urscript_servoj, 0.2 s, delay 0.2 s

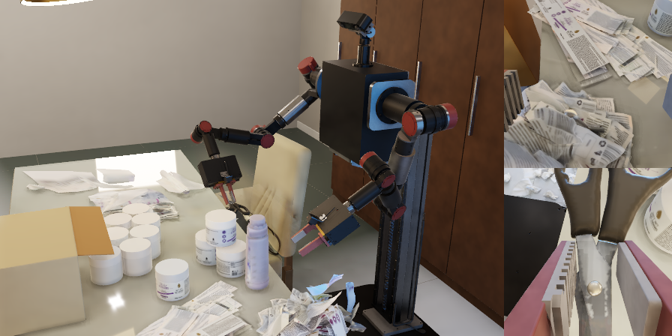R joints 142 -88 -94 -52 46 106 -88, 441 -121 155, -13 62 -77, 98 19 0, 20. L joints -85 -112 78 -149 -5 90 30, 410 412 235, 81 -10 -58, -13 -99 -1, 69. Camera 985 1617 941, -32 -88 -34, -94 34 0
servoj([2.4811, -1.5347, -1.6425, -0.9008, 0.7967, 1.8577, -1.5307]) # right
rq_move(182) # right
servoj([-1.4887, -1.9534, 1.3560, -2.5947, -0.0942, 1.5681, 0.5238]) # left
rq_move(3) # left

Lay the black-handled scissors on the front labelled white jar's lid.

servoj([2.5967, -1.6844, -1.6338, -0.9388, 0.6982, 1.7858, -1.2140]) # right
rq_move(203) # right
rq_move(2) # left
